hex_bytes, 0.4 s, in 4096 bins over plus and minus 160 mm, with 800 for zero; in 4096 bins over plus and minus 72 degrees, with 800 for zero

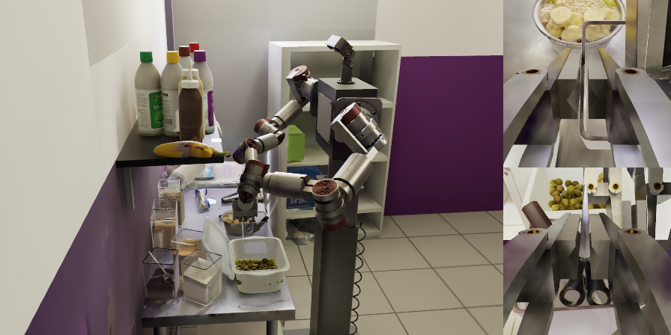R 6 736 1536, 3 47 -88, -100 0 -3, 7. L -34 765 1539, -6 64 77, 99 -3 10, 5. Camera 891, 0 34 94, 100 0 0

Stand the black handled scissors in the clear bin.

81F80B7FE7F380B7F9FFF800800800800800800FFF
